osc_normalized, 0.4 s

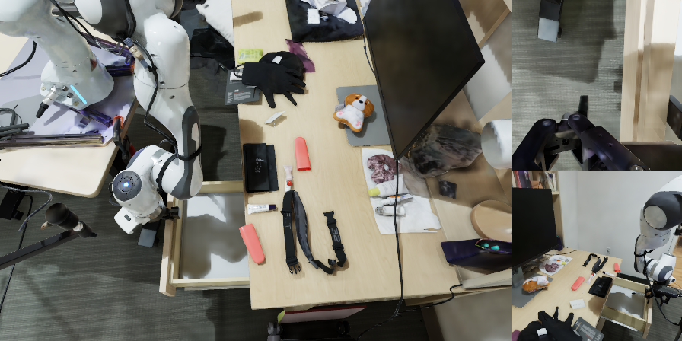R 279 -329 -113, -4 10 -99, 98 22 -2, 71. Camera 638 -613 919, -8 44 -89, 98 18 0

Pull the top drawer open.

[-0.005, -0.001, -0.003, 0.000, 0.000, 0.000, -0.61]
